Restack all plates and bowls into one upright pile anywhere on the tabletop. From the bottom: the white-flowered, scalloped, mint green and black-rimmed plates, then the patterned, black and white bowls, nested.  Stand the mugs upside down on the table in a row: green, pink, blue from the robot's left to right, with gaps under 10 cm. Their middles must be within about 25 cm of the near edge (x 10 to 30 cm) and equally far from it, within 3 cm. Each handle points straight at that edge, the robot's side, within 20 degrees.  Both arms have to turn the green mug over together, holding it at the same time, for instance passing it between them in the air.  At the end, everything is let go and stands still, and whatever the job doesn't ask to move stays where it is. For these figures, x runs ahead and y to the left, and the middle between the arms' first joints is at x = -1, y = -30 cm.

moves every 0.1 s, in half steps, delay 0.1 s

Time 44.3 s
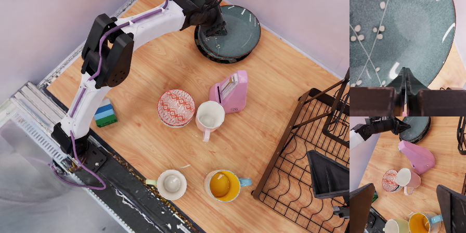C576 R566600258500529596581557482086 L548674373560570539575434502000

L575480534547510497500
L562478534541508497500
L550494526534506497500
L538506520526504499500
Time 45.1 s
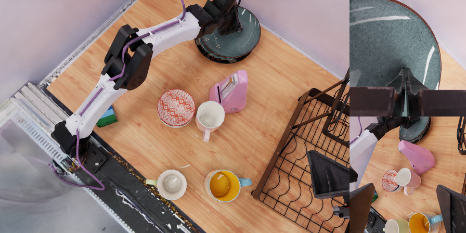C576 R566600258500529596581557482086 L563678379565557550572433483000

L500510497508500504500
L489518493507500505500
L482526491507500505500
L473534486504500507500
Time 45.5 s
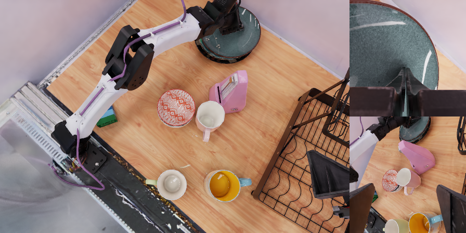C576 R566600258500529596581557482086 L563678380567554551570431481000

L465538483501500510500
L458546481497500513500
L450550477497500515500
L445556475494500518500
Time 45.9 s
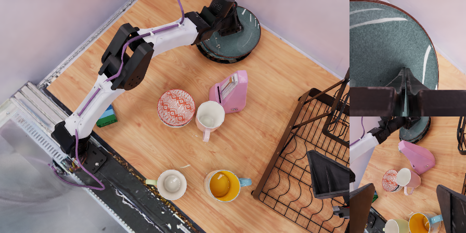C576 R566600258500529596581557482086 L562678379569549553567429478000

L443556472493500519500
L440554475492500522500
L437554474492500522500
L437554477491500523500
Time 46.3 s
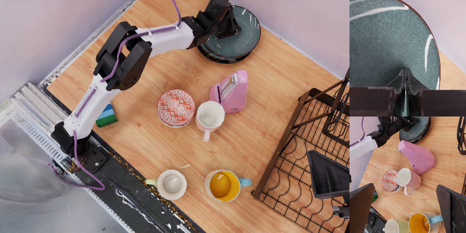C576 R566600258500529596581557482086 L560678377570547554566429477000

L438554479490498522500
L439554480490498522500
L438554482488498523500
L438554482488498523500
